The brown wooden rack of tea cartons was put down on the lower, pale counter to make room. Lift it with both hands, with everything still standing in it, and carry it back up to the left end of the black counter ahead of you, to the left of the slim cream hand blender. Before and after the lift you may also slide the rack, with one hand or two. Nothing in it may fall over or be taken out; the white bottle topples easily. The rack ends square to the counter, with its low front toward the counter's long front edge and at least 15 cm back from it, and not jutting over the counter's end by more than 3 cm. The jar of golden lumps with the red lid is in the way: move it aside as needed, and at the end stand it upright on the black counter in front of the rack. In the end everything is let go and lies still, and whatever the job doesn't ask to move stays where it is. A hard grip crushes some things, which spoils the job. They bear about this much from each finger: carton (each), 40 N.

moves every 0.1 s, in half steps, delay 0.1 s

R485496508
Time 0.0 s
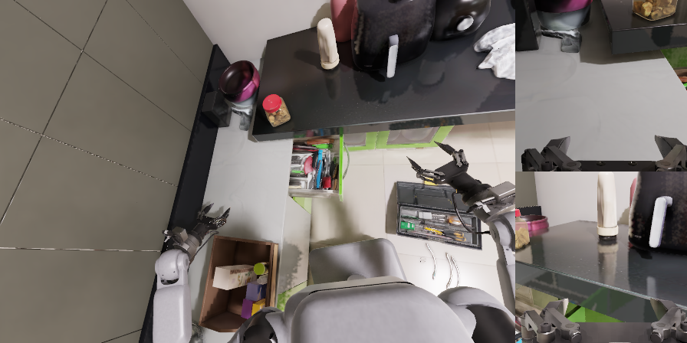C560 R559693330459524588591499542088e593707180 L374699301522560577596501472088e375654154

R469492516498498499500
R432480532497494496500e558492566
R406470546496492495500e585482602
R379466552496486495500
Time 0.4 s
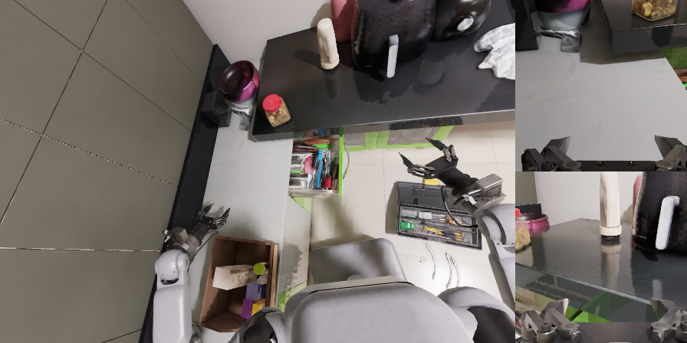C560 R545689337457527586589500545088e605703197 L374699301522560577596501472088e375654154

R373462558496488495500
R372466560494488495500e600408700
R372468560493488492500e559410708
R378468563493490492500
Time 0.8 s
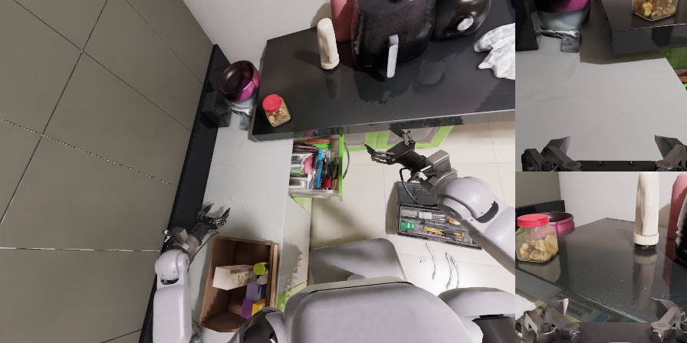C560 R522683348452532582586500550088e617693228 L374699301522560577596501472088e375654154

R377464565495490493500
R376460567496490494500e459432679
R376460567496490495500e444426665
R379460568494490495500
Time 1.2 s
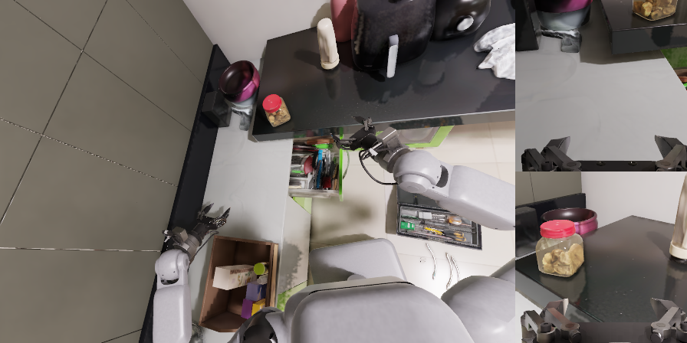C560 R494676362447539576582500558088e609679268 L374699301522560577596501472088e375654154

R378462570494490495500
R380462571494492495500
R382466572494492495500
R385480578496494494500e400426586
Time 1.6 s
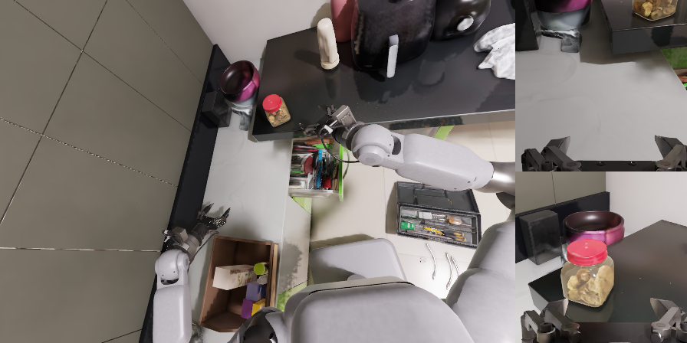C560 R471669373443543570578500563088e593668288 L374699301522560577596501472088e375654154

R387496584496496495500e394440571
R403522583496498495500
R423536584
R455542565
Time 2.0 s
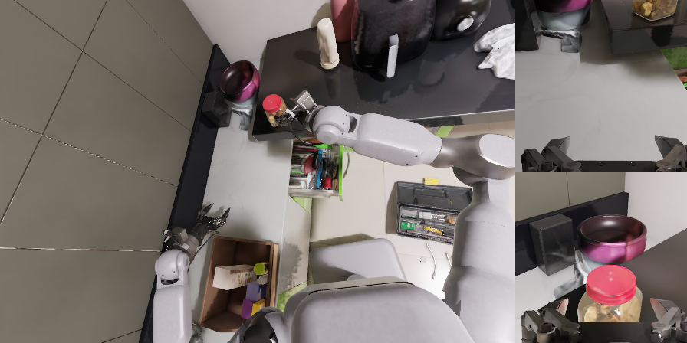C560 R450672388442546568576499565088e576658300 L374699301522560577596501472088e375654154

R474532543e470468514
R491514522e494466508
R498502508
hold
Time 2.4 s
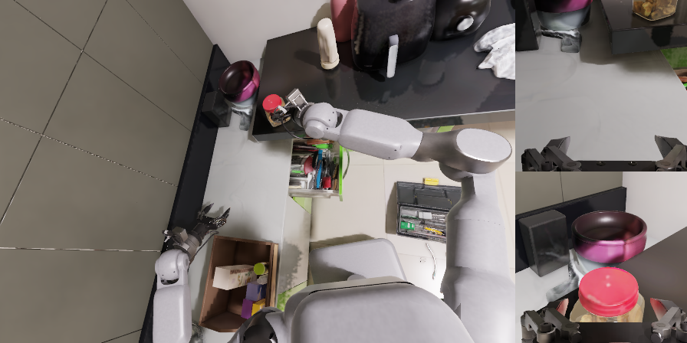C560 R447676394443546568577499564088e569655303 L374699301522560577596501472088e375654154

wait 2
R491506509
R486514518
R477530536e473476509
R471540548e461472511
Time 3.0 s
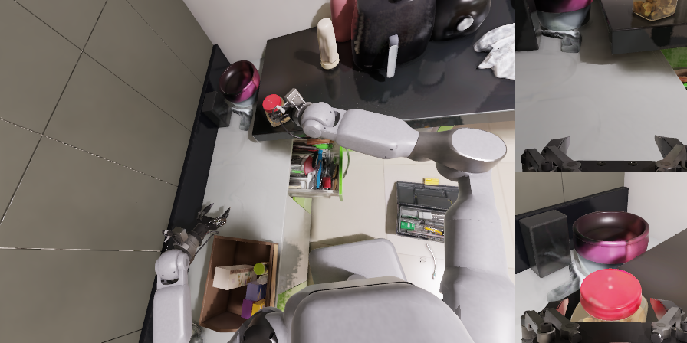C560 R444679397442546568576500565088e566654304 L374699301522560577596501472088e375654154

R477534544
R483524536
R487516529
R485516524e475482505
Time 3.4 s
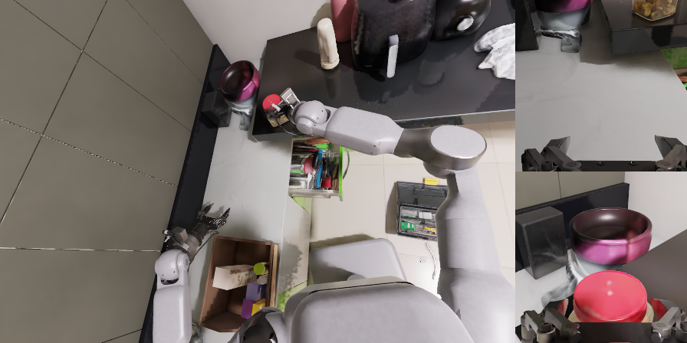C560 R439684404443546568576499565088e559651305 L374699301522560577596501472088e375654154

R487514520e478478504
R488510519
R492504512500498500478
R499502506500498500478
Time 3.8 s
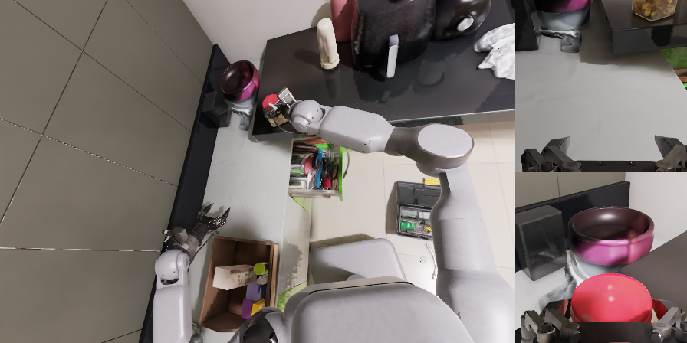C560 R436686407442546567576500565084e555649306 L374699301522560577596501472088e375654154

R501494503500500500483
R502488501500502500483e500476500
R502476501500500500483e502468501
R501466503
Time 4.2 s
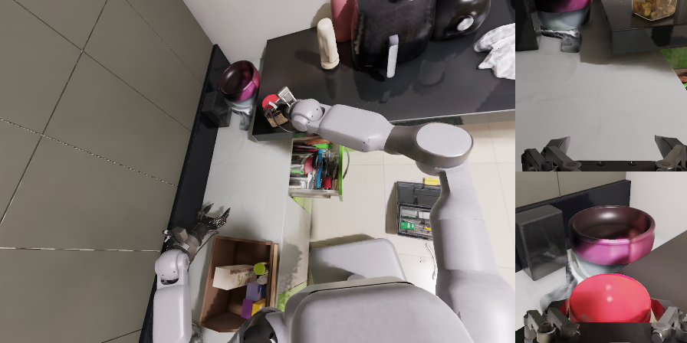C560 R436685406442547567576500565084e555647306 L374699301522560577596501472088e375654154

R499472502
R501484503
R501492503
R501492503
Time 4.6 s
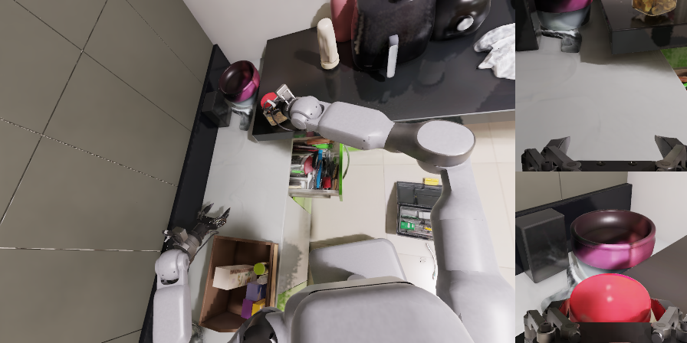C560 R436683406442547567575499566084e555645306 L374699301522560577596501472088e375654154

R501492503
R501492503
R502494501
hold
hold
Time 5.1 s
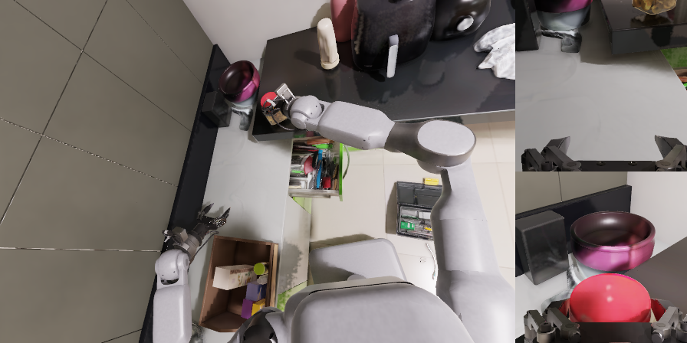C560 R436682407442547567576500565084e555645306 L374699301522560577596501472088e375654154

hold
hold
R515500497500504500490
R531500496
R568500490500510500490
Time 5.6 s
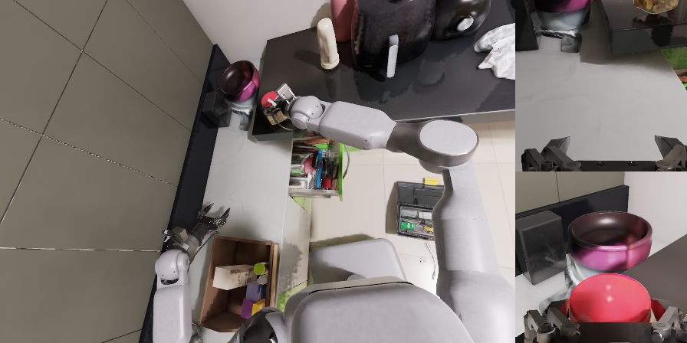C560 R439681406443547568577499564084e559645305 L374699301522560577596501472088e375654154

R596500484500516500490
R616500476500518500490
R619502469500518500490
R626502468500518500490
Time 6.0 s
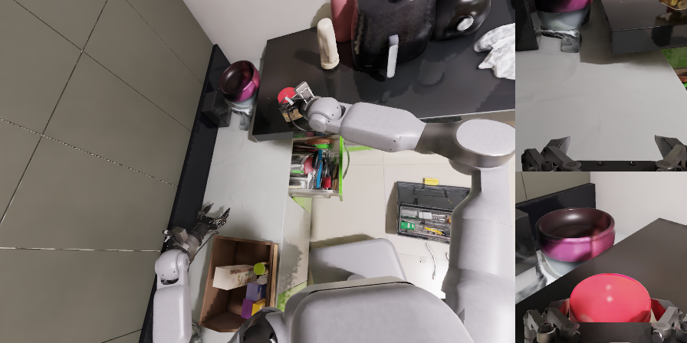C560 R466681403455546576586499551084e578645300 L374699301522560577596501472088e375654154

R626500468500518500490
R628500469500518500490
R628500469499518502490
R626502470499518502490
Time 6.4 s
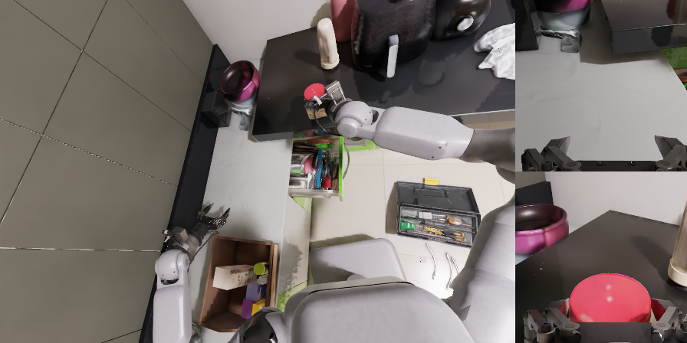C560 R491680399465546581592500540084e594646292 L374699301522560577596501472088e375654154

R622502473500518500490
R590518479500514500490e552520457
R564534486500510500490e534526468
R529540488
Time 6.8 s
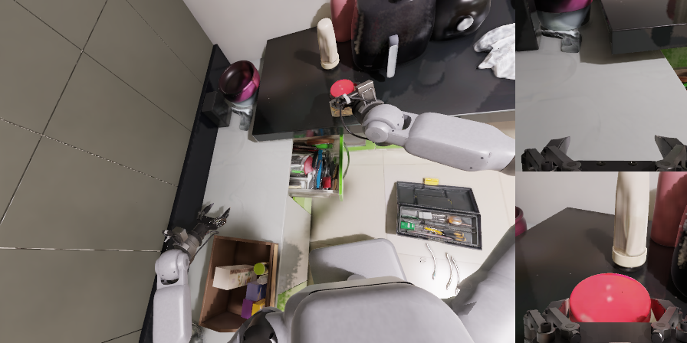C560 R511684395474546585595500530084e606648283 L374699301522560577596501472088e375654154

R514532494
R501518498498500499514
R499512497498500499505
R500506500
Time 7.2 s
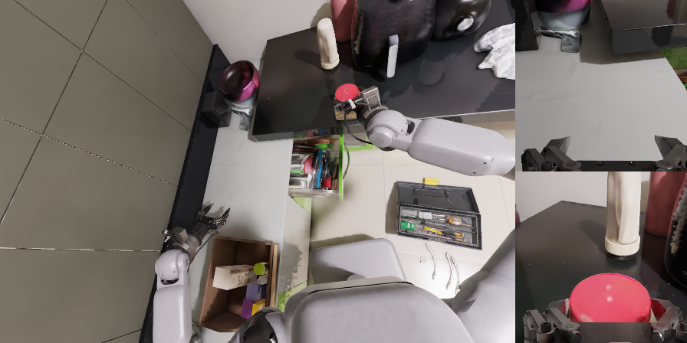C560 R512686395474546585596500529086e607650282 L374699301522560577596501472088e375654154

R500508500
R499508497
R499508497
R498508499
R498506499
R501506498
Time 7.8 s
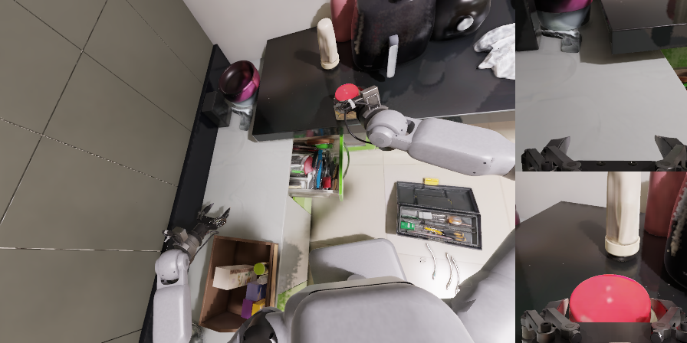C560 R512686395474546585596500529087e607650282 L374699301522560577596501472088e375654154

R503504499
hold
hold
hold
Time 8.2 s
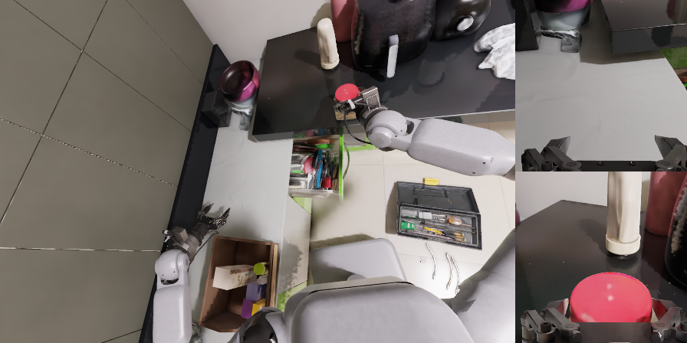C560 R512686394474547585596500529087e608650282 L374699301522560577596501472088e375654154

R503492490 L500494500
R503484481 L500488500
R504470471 L499472502
R507458465 L499460502502498501500e499472497
R497450436504494502500 L495442506504490502500e501468494
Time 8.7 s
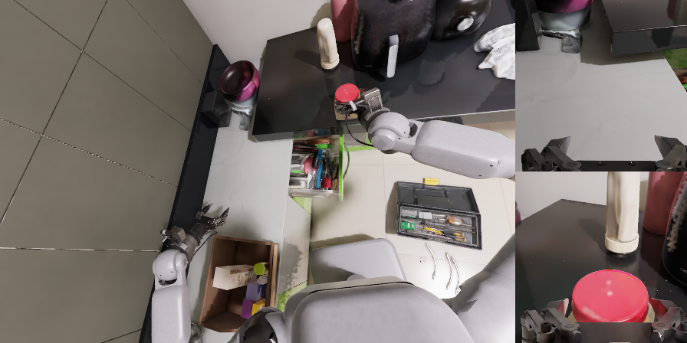C560 R514681388474547585596500529087e611648278 L373693301520560578597501475088e375653154

R483448406504488502500 L494440504502486501500
R443476388504478505496 L492444507505480503493
R411502384505472507500 L486452509508474502493
R395526381505468507493 L491464509508474502490e508480488
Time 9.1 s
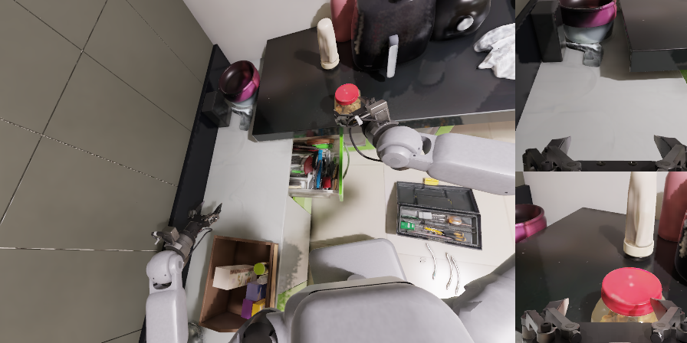C560 R505677370463543582591501541085e615649273 L371684302509557582599502488083e375651153

R399528383505468507495e501536494 L489474508505474503494e505474491
R401530382504468506493e496542498 L490480506505474503493
R401526382504468506495 L490478506505474503495
R397524382505468507493 L491478509506474501493
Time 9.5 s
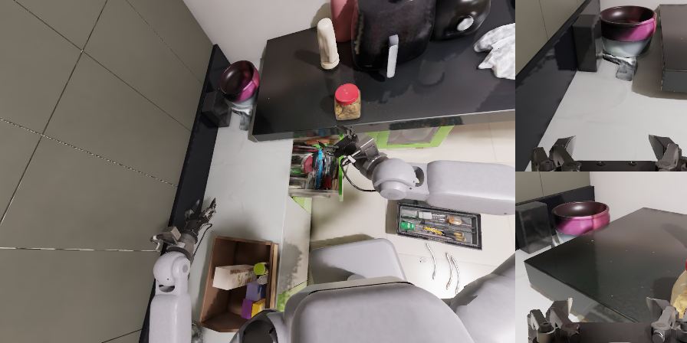C560 R486683348444538574580502559077e615655273 L367679303490554584600504509074e376648152

R397528382504468509495 L492476512506474501495e492468512
R398530380503468508493e471554521 L495476511506474501492e487460516
R401528382504470506495e464562522 L492480507505474503494
R401526382504468506493 L493480510505474503492
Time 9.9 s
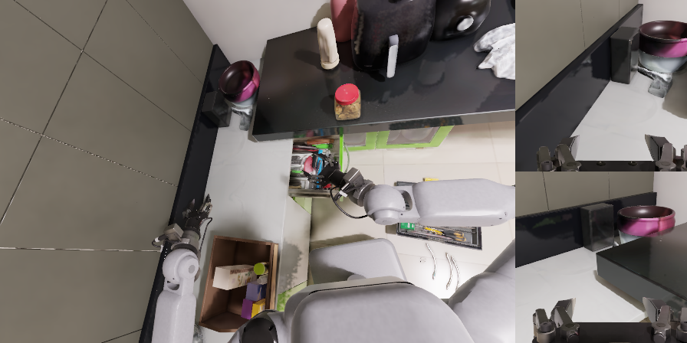C560 R463688322426531560564503577069e608664278 L363673305470549582595503532065e373645156

R401526382504468506495 L493478510505474503495
R403528383504470506493 L494476512506476501493
R401528382503470508495e437572522 L492476512506476501495
R405528383503470508493e435578514 L492476512506476501493
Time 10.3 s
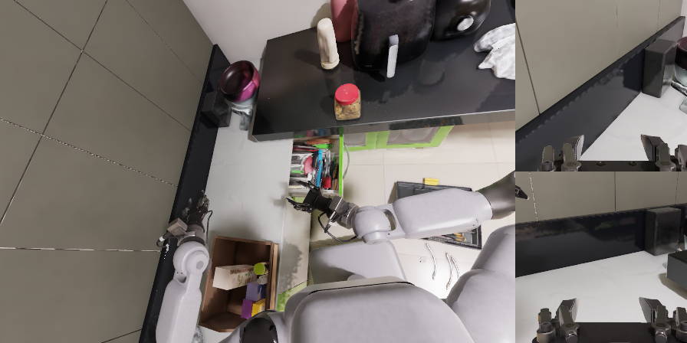C560 R443693299413525543545502589062e596675284 L360669306454546576586503550057e368644165

R407530389504470506495 L494476512506476501495
R405530388504470506494 L495480511505480503494
R405530388504470506500 L497484510505484503500
R412528396504472505494e420560502 L499488506504490500500
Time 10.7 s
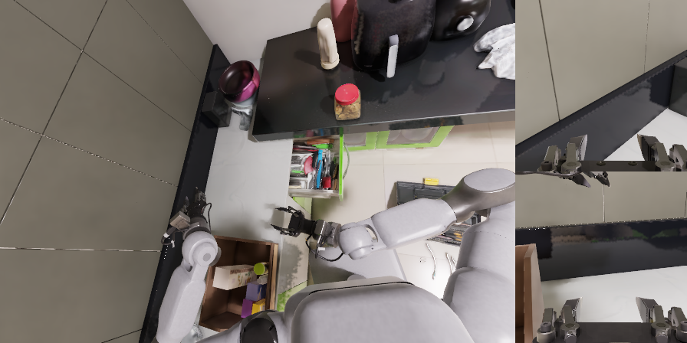C560 R424698276405519525525501597055e582687286 L358666308443542571578501562051e364644174

R419526404504474505495e427560494 L502494505503494499500
R440520433501482503500 L499496502
R459514457501488503500
R481506484
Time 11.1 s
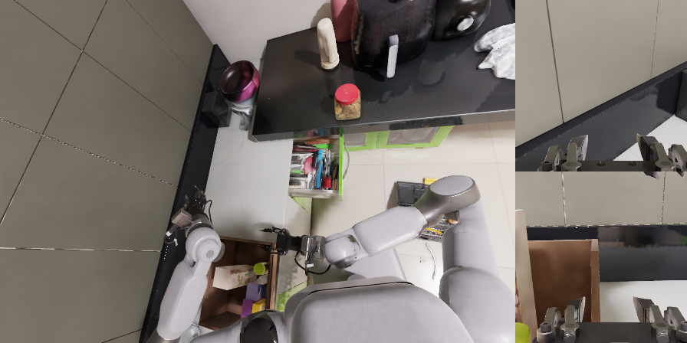C560 R413702264402517514514499599052e572694287 L359665308442542570577501564051e363644177

R493504492
hold
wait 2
R488502498500500500495
R477506497500502500495
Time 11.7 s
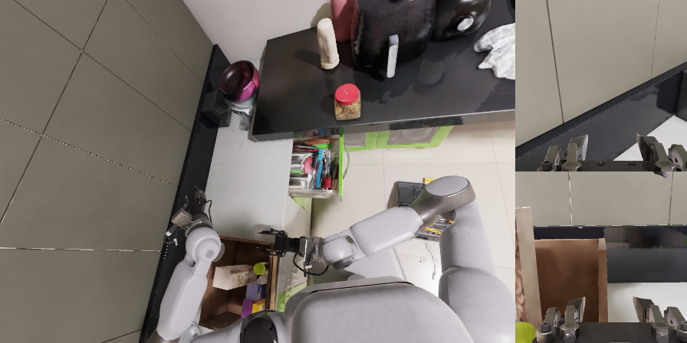C560 R412702263402517513514499599049e567696287 L358665308442542570577501564051e363644177

R455512499500502500487
R439518500500502500489
R438516506501502498482
R444514512501502498488e451526486
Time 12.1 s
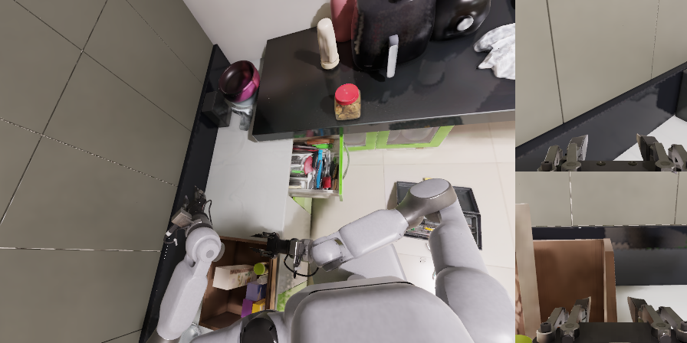C560 R402705262402517514514499599035e560699286 L358665308442542570577501564051e363644177

R461508514500502500488e469524486
R475508510498502499494
R488502505500500500473
R495498502500500500476
